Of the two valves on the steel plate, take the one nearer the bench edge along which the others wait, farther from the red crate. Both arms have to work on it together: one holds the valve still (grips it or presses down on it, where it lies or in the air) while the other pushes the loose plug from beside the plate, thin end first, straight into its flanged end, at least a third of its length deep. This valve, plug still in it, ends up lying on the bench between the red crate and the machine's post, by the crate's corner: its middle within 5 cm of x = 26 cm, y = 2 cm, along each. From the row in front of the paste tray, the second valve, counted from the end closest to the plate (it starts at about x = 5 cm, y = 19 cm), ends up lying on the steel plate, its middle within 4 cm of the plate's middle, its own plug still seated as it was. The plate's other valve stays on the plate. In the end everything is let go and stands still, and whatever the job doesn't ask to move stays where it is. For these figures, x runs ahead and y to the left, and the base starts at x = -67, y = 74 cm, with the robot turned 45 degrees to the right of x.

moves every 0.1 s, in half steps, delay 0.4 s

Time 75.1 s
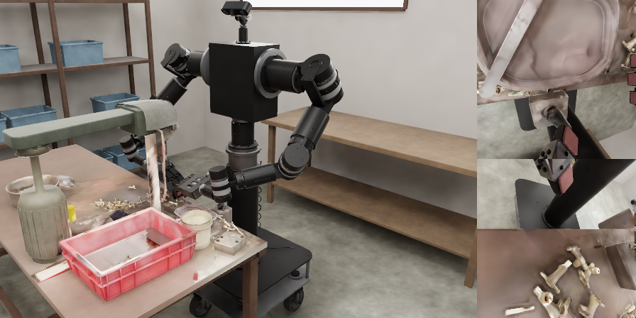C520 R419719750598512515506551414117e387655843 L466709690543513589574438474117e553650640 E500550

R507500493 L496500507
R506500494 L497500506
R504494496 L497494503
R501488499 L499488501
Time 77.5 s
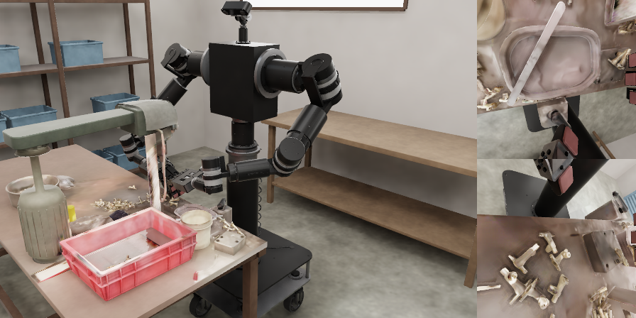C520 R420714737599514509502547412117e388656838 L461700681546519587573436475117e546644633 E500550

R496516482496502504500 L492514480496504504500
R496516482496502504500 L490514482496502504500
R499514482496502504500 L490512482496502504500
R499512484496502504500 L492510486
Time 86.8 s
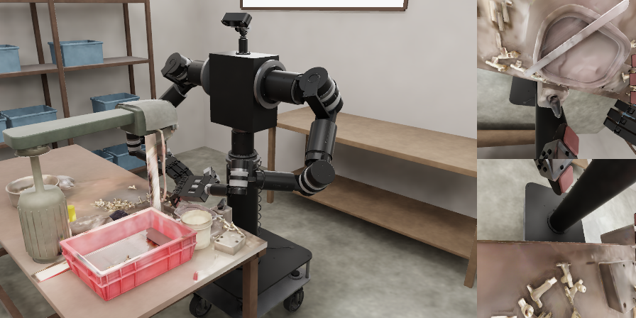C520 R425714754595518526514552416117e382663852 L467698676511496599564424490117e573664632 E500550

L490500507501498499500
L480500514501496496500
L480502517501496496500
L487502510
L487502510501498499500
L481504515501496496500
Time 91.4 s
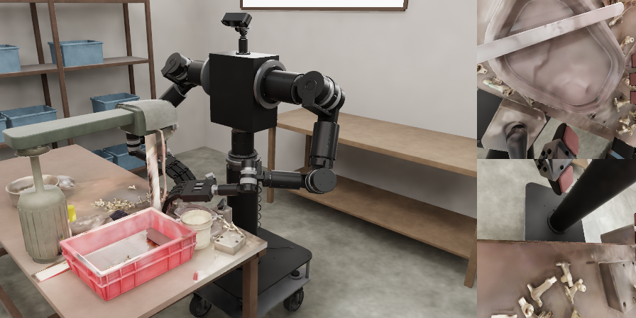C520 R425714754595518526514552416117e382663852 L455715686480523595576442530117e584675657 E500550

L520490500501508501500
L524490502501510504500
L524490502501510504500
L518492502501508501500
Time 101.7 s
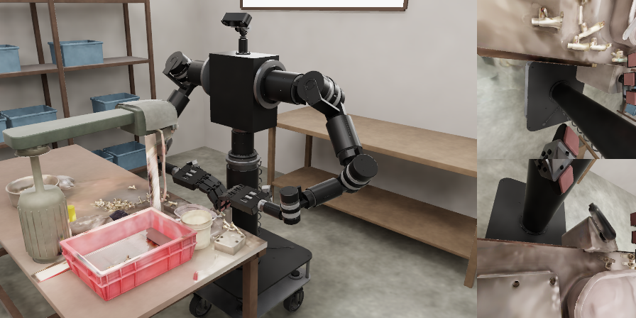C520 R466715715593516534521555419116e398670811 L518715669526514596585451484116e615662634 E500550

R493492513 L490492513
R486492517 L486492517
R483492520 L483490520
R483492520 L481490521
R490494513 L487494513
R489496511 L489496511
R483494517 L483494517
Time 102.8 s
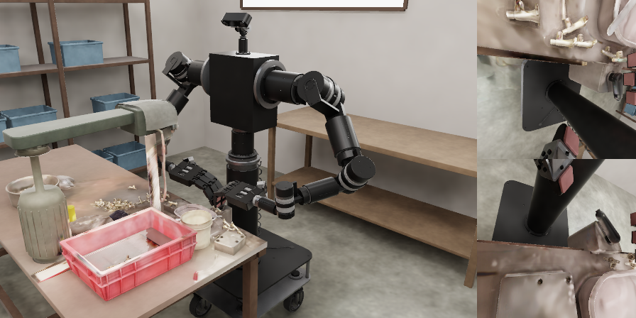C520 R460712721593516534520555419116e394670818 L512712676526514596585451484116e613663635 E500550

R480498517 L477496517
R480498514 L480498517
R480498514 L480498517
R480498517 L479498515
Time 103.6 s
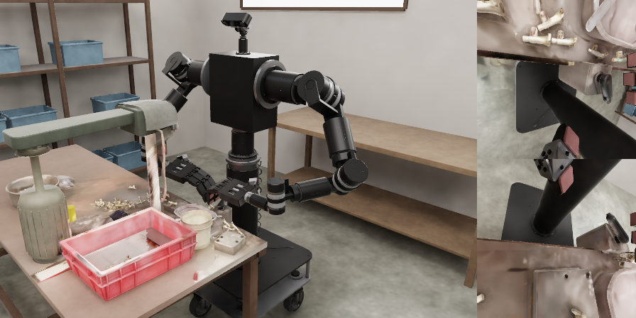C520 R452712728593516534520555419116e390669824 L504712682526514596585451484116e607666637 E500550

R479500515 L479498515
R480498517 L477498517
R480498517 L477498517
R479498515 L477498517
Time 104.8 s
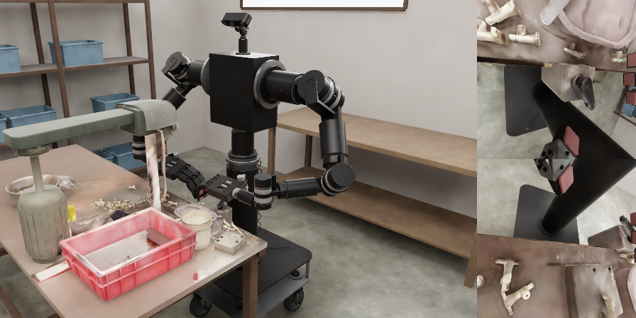C520 R439711738593516534520555419116e384667833 L491712692526514596585451484116e596669641 E500550

R479498515 L477498517
R479498515 L477498517
R479500513 L477498514
R476500510 L476500510
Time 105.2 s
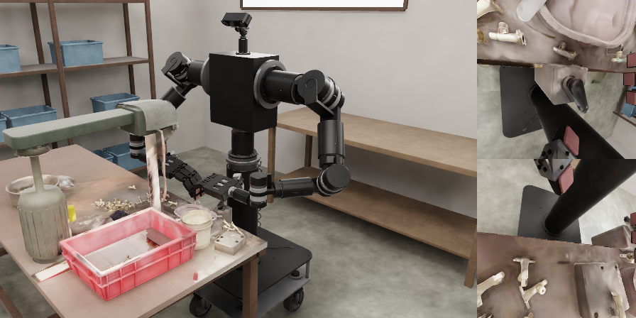C520 R435711741593516534520555419116e383666835 L487712695526514596585451484116e593670642 E500550

R474500508 L474500508
R479500507 L476498507
R480500503 L477500505
R479500501 L479500501
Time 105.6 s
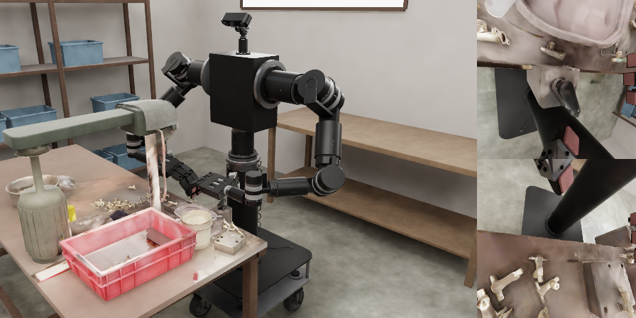C520 R430712744593516534521555419116e381665838 L482712699526514596585451484116e588671644 E500550

R482500501 L480498500
R484500501 L482500501
R486500500 L484500501
R487500498 L486500500
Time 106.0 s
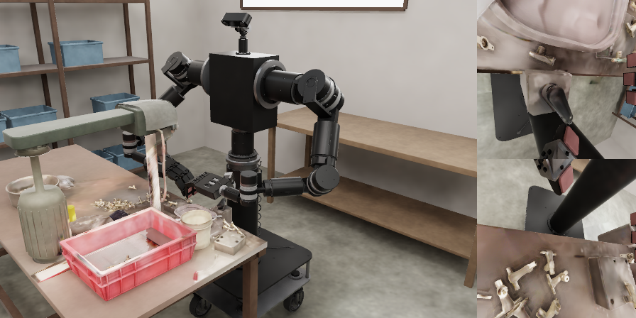C520 R425712746593516534521555419116e379664838 L477712700526514596585451484116e583671644 E500550

R492500500 L489500500
R493500501 L490498501
R492500500 L490500501
R492500500 L489500500
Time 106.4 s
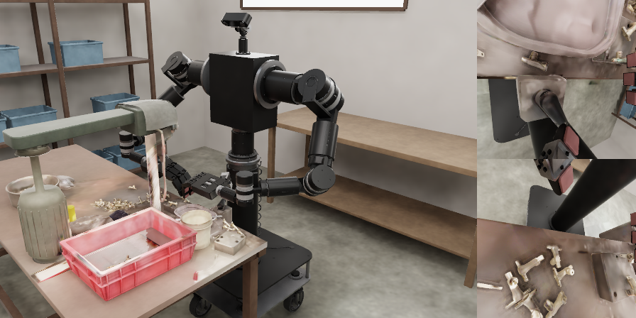C520 R421712746593516534520555419116e378663837 L473712700526514596585451484116e579671645 E500550

R493500499 L490500499
R493500499 L492500500
R494500500 L493498501
R494500500 L493498501
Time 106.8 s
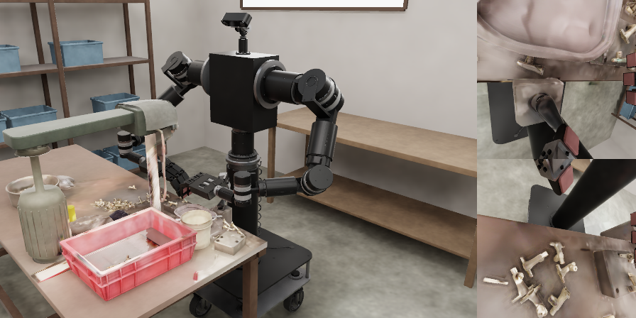C520 R419713746593516534520555419116e377662836 L471713700526514596585451484116e577671645 E500550

R496500499 L494500500
R497498500 L496500499
R499500501 L496500501
R497502500 L496500501
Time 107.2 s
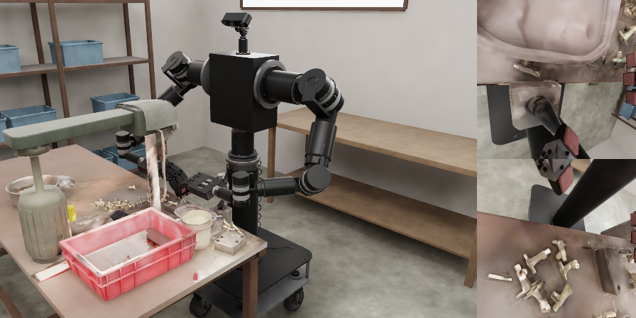C520 R418713746593516534520555419116e377662836 L470713700526514596585451484116e575671645 E500550

L494500500
R499502501 L494502500
R499502501 L496502501
R497502500 L496500501
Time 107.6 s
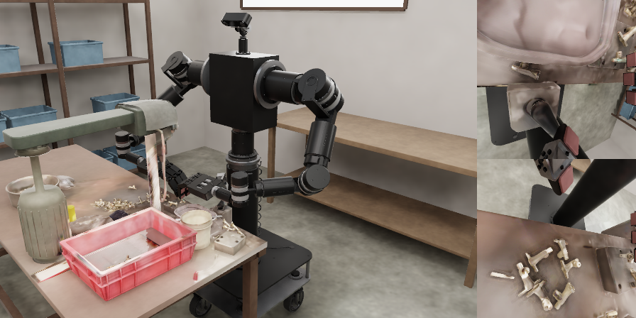C520 R417713746593516534520555419116e376662836 L469713700526514596585451484116e575671645 E500550

hold
R500500500 L497502500
R499502501 L497502500
R497504500 L496502501
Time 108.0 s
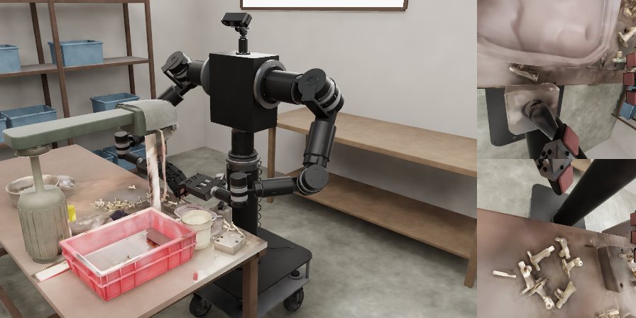C520 R416714746593516534520555419116e376662835 L468714701526514596586451484116e573671646 E500550

L496502501
hold
hold
hold
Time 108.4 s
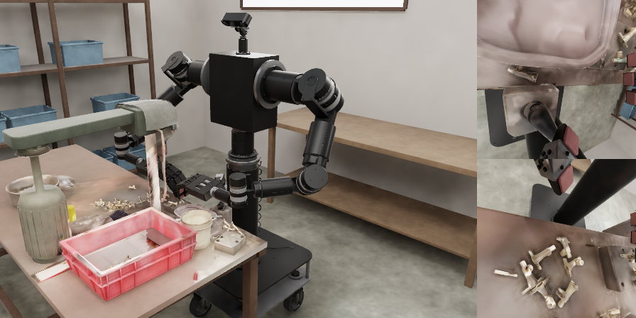C520 R415714746593516534520555419116e376662835 L467714701526514596586451484116e573671646 E500550

hold
hold
hold
hold
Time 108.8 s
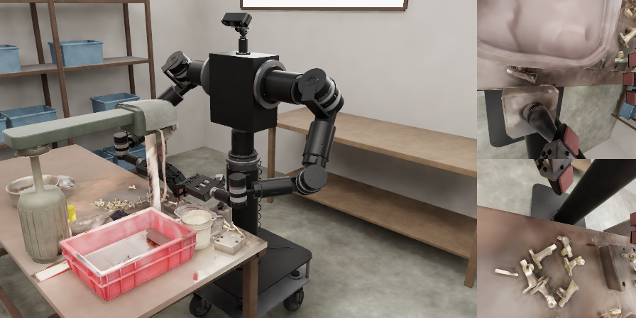C520 R415714746593516534521555419116e376662834 L467715701526514596586451484116e572671646 E500550

R499500501 L501498499
R497498503 L504498496
R494498506 L506498494
R491498508 L507498493
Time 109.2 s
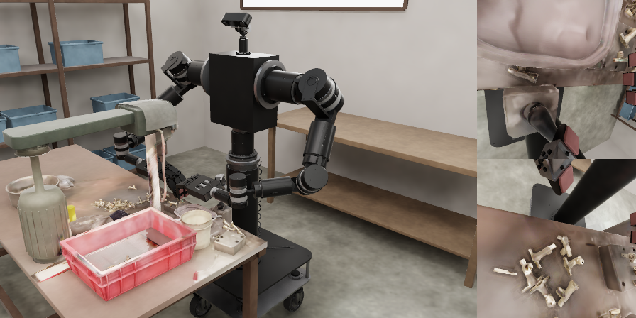C520 R415715746593516534521555419116e376662834 L467715701525514596586451484116e573671646 E500550

R493498507 L509498492
R491498506 L509498494
R496492507 L507492499
R500486508 L507486501
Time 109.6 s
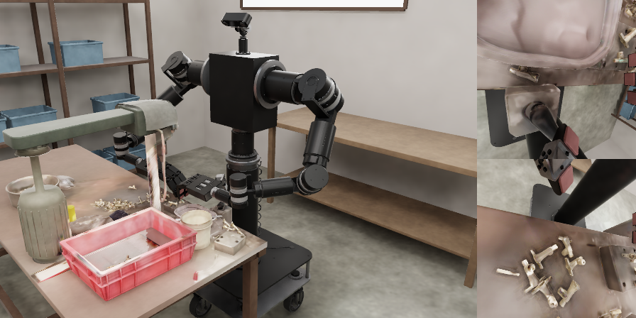C520 R415714747593516534521555419117e376662835 L468714700526514596586451484116e573671646 E500550

R503482511 L510482504
R504478513 L513480507
R501488510 L507488504
R501490513 L511490506
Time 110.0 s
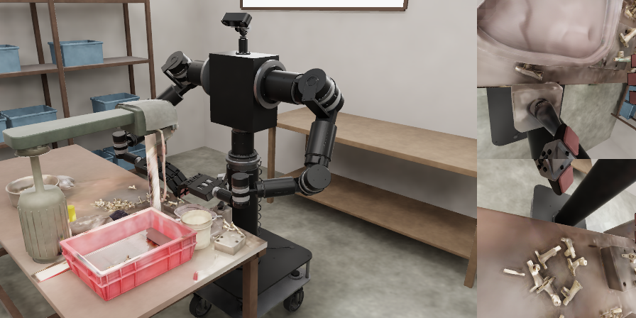C520 R414713748593516535521555419117e375661836 L470713699526514596586451484117e576671645 E500550

R505486520 L518484510
R505486523 L520484509
R504490516 L514490506
R503492511 L510494504
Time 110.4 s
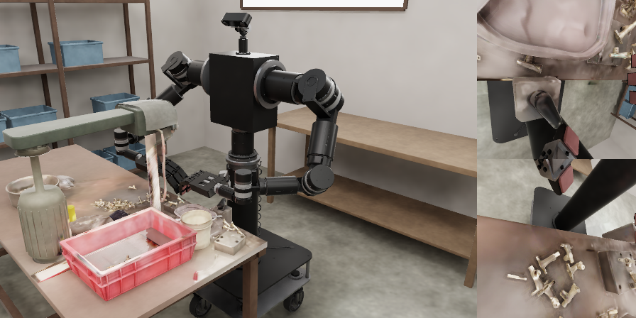C520 R414710750593516535521555419117e375661840 L472710700526514596586451484117e578671644 E500550

R503492511 L511494506
R501494513 L511494506
R503494511 L510494504
R503494511 L510494504
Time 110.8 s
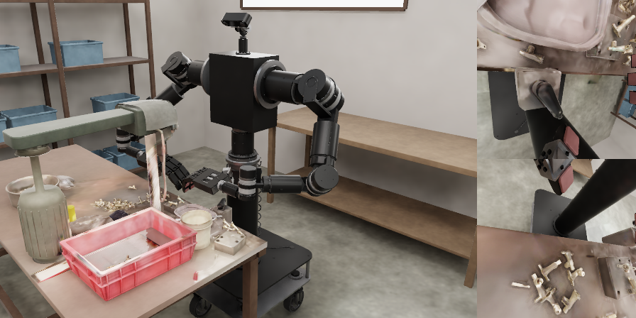C520 R415707754592516535521555419117e375660845 L475707702526514596586451484117e583671644 E500550

R501496510 L507494504
R503496509 L507496504
R501494507 L507496504
R501496507 L506496503
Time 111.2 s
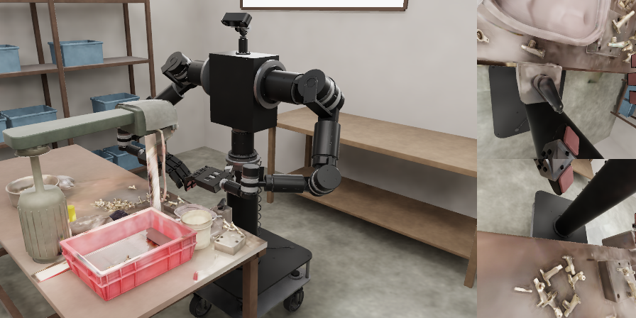C520 R416706757592516535521555419117e375659848 L478706704526514596586451484117e585671644 E500550

R501496507 L504496501
R501498504 L504496501
R500498503 L504498501
R501496504 L504498501
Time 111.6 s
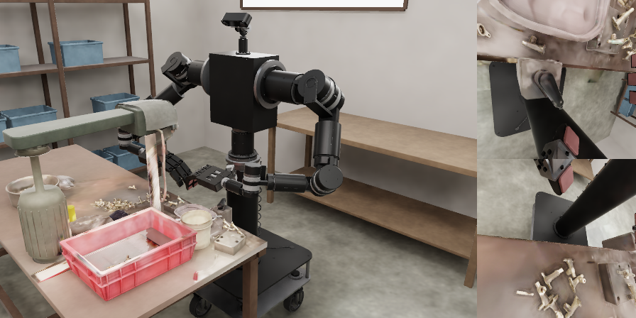C520 R416705758592516535521555419117e375659850 L479705705526514596586451484117e587671644 E500550

R501498504 L504498501
R501498504 L504498501
R501498504 L504496501
R500498506 L501496501
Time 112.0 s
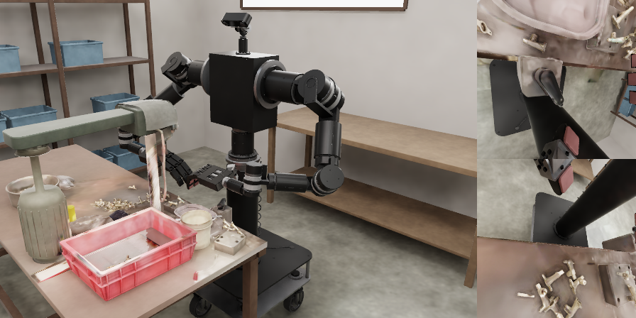C520 R417704760592516535521555419117e375659851 L480704705526514596586451484117e588671644 E500550

R500496506 L501498501
R500496503 L504498501
R500498503 L504498501
R501498504 L504498501
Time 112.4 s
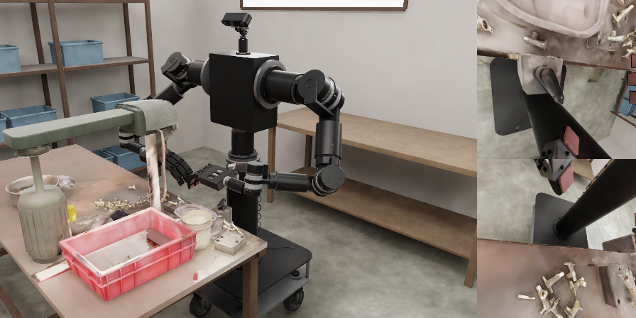C520 R417704761593516535521555419117e375659852 L481704706526514596586451484117e589671644 E500550

R501498504 L504498501
R501498504 L501498501
L501498501
hold
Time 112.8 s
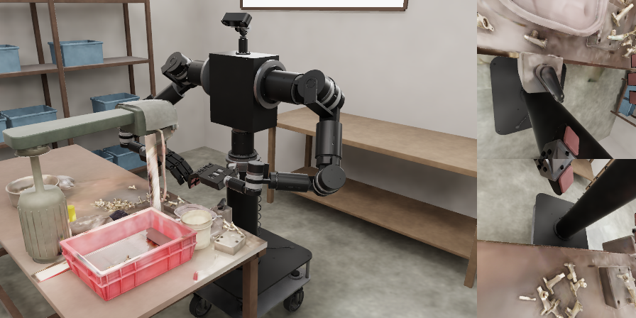C520 R417703761593516535521555419117e375658853 L482703706526514596586451484117e590671644 E500550

hold
hold
hold
hold
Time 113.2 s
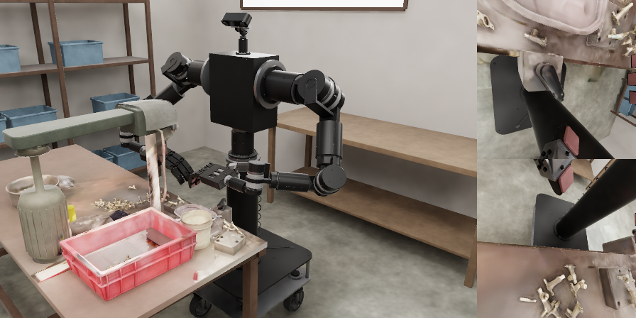C520 R418703762592516535521555419117e375658854 L482703706526514596586451484117e590671645 E500550

hold
hold
hold
hold
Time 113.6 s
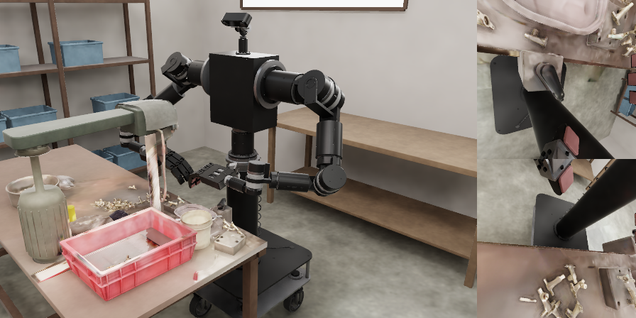C520 R418703762593516535521555419117e375658854 L482703706526514596586451484117e590671645 E500550

hold
hold
hold
hold
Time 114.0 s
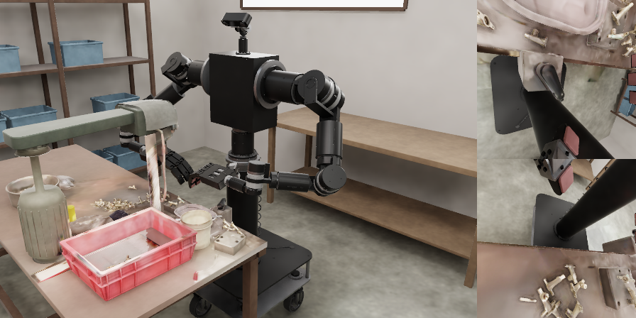C520 R418703762593516535521555419117e375658854 L482703706526514596586451484117e590671645 E500550

done
